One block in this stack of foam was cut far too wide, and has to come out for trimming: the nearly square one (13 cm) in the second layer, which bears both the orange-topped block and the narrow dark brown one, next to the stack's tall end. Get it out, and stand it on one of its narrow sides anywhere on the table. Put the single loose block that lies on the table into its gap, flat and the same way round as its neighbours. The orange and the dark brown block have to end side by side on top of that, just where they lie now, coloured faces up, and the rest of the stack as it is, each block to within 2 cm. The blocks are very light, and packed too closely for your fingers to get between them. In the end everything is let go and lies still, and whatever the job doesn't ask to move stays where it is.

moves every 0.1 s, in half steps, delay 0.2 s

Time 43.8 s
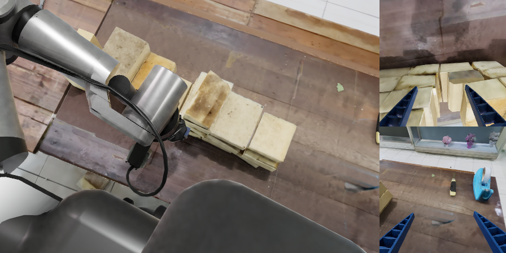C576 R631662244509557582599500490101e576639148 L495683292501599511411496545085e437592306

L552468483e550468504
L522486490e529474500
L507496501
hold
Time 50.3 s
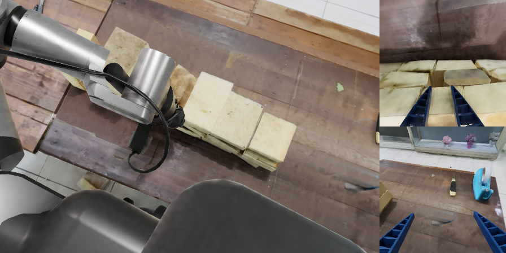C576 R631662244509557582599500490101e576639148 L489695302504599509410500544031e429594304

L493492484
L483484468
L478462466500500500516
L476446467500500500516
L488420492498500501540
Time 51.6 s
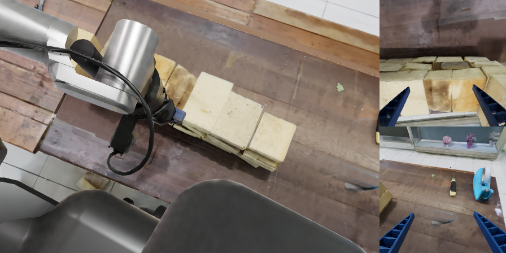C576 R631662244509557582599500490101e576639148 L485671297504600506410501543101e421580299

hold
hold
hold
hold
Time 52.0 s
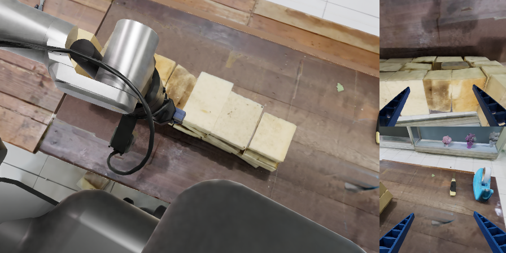C576 R631662244509557582599500490101e576639148 L485671297504600506410501543101e421580299

hold
hold
hold
hold
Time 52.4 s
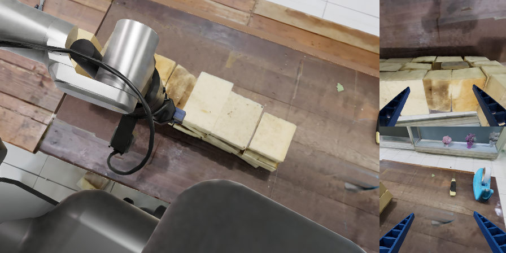C576 R631662244509557582599500490101e576639148 L485671297504600506410501543101e421580299

hold
hold
hold
hold
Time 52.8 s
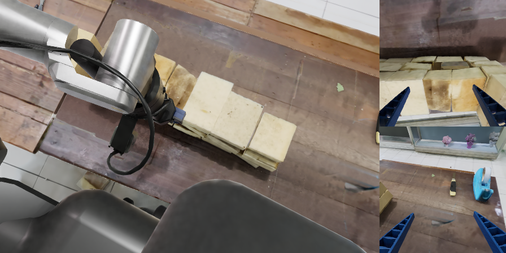C576 R631662244509557582599500490101e576639148 L485671297504600506410501543101e421580299

done
